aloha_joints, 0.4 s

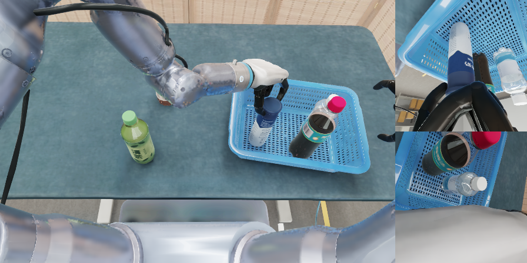R joints 2 -60 1 -97 -94 92 -10, 317 -399 216, 47 32 -83, 83 18 53, 96, tips -16 77 132, -24 158 132, -27 83 82, -42 84 70, -57 82 62. L joints -124 -88 10 -89 14 40 1, 358 -175 167, -42 -40 -82, 68 -73 1, 44, tips 17 94 119, 34 132 135, 32 80 79, 45 82 66, 61 82 59. Camera -12 -8 666, 51 1 -86, 4 -100 1
[-2.158, -1.529, 0.173, -1.559, 0.237, 0.694, 0.011, 0.46, 0.017, 0.094, 0.119, 0.034, 0.132, 0.135, 0.032, 0.080, 0.079, 0.045, 0.082, 0.066, 0.061, 0.082, 0.059, 0.034, -1.046, 0.022, -1.689, -1.633, 1.597, -0.173, 1.00, -0.016, 0.077, 0.132, -0.024, 0.158, 0.132, -0.027, 0.083, 0.082, -0.042, 0.084, 0.070, -0.057, 0.082, 0.062]

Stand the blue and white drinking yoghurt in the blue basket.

[-2.150, -1.526, 0.171, -1.555, 0.249, 0.673, 0.010, 0.78, 0.019, 0.086, 0.127, 0.034, 0.143, 0.135, 0.032, 0.080, 0.079, 0.045, 0.082, 0.066, 0.061, 0.082, 0.059, 0.034, -1.046, 0.022, -1.689, -1.633, 1.597, -0.173, 1.00, -0.016, 0.077, 0.132, -0.024, 0.158, 0.132, -0.027, 0.083, 0.082, -0.042, 0.084, 0.070, -0.057, 0.082, 0.062]
